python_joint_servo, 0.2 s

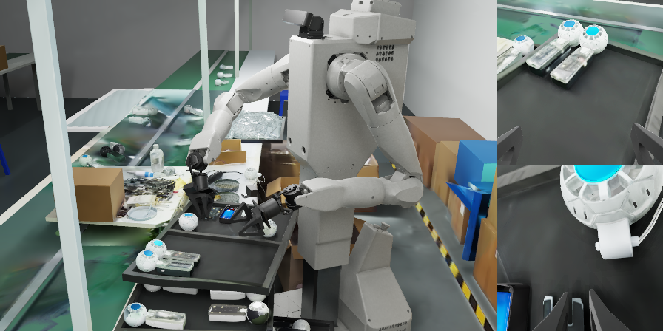R joints -47 -47 80 100 -71 -41 8, 491 -21 90, 7 64 -77, 77 -52 -36, 18. L joints -30 4 2 -125 4 26 1, 455 241 163, 93 -2 -36, -3 -100 -1, 89. Camera 936 1632 907, -33 -88 -34, -94 35 0
right.servo_j([-0.818, -0.813, 1.395, 1.744, -1.237, -0.710, 0.148])
right.gripper.move(0.018)
left.servo_j([-0.523, 0.071, 0.044, -2.181, 0.062, 0.461, 0.018])
left.gripper.move(0.089)

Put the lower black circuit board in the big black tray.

right.servo_j([-0.822, -0.812, 1.393, 1.744, -1.234, -0.711, 0.146])
